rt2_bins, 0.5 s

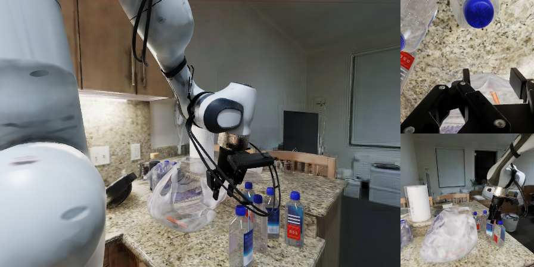R 469 35 196, 11 24 -96, -90 43 0, 54. Camera -67 -265 435, 81 59 -7, 59 -81 -1

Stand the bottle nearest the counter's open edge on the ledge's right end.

0 118 94 138 133 126 110 104
